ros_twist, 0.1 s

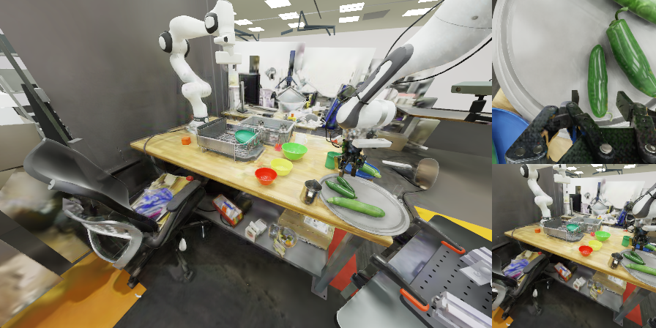R 469 -168 61, -29 11 -95, 39 92 -2, 50. Camera 200 522 468, 75 -39 -54, -45 -89 2

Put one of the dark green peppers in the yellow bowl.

twist: {linear: {x: -0.019, y: 0.010, z: -0.065}, angular: {x: 0.00, y: 0.00, z: 0.00}}
gripper: {position: 0.051}
